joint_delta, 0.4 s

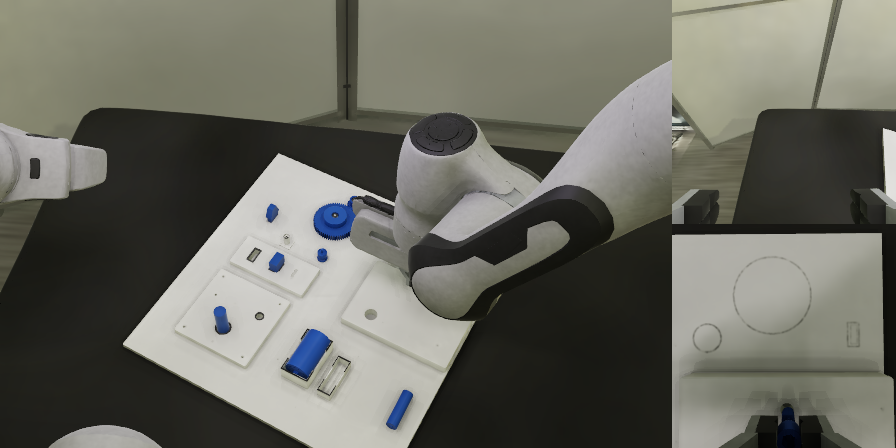R joints -8 36 32 -124 -40 150 124, 486 5 50, 1 -1 -100, -41 -91 0, 12. L joints 95 36 -58 -125 119 185 -24, 518 482 209, 71 0 -71, 0 -100 0, 76. Camera -125 64 955, 61 5 -79, 9 -100 0

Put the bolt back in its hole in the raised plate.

R504510495505494504504488 L500500500500500500500502
